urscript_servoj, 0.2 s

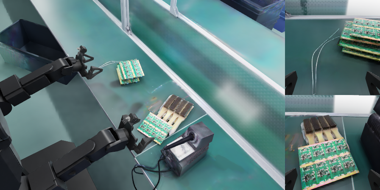R joints 5 4 -1 -106 -4 0 32, 437 -224 77, 93 0 -36, 1 -100 1, 99. L joints -5 -5 2 105 4 0 -32, 440 236 70, 93 2 -37, 2 -100 -1, 99. Camera 164 -636 863, 35 55 -76, 85 -53 0
servoj([0.0928, 0.0724, -0.0216, -1.8568, -0.0669, 0.0028, 0.5661]) # right
rq_move(2) # right
servoj([-0.0834, -0.0824, 0.0289, 1.8248, 0.0749, 0.0023, -0.5514]) # left
rq_move(2) # left

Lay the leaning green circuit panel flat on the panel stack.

servoj([0.2020, 0.0869, -0.0429, -1.9492, -0.0878, 0.0095, 0.5530]) # right
servoj([-0.0900, -0.0765, 0.0254, 1.8500, 0.0683, 0.0060, -0.5609]) # left
